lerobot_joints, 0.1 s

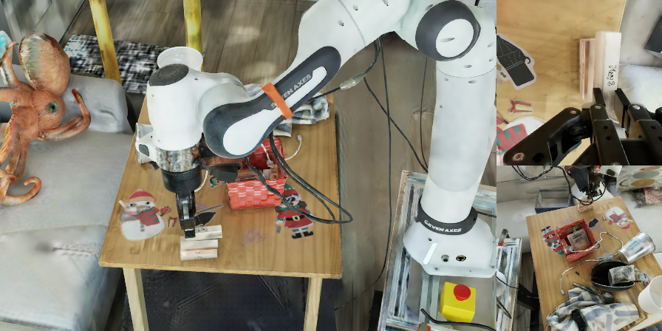R joints -12 12 43 -109 1 118 9, 502 317 84, -10 14 -98, -37 92 17, 16. Camera 173 1081 1066, 19 -69 -70, -96 -26 0
{"j1.pos": -11.7, "j2.pos": 11.8, "j3.pos": 43.2, "j4.pos": -109.1, "j5.pos": 0.6, "j6.pos": 117.7, "j7.pos": 9.3, "grip.pos": 18}

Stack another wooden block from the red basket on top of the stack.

{"j1.pos": -10.7, "j2.pos": 14.2, "j3.pos": 42.9, "j4.pos": -106.6, "j5.pos": -1.9, "j6.pos": 116.9, "j7.pos": 11.5, "grip.pos": 0}
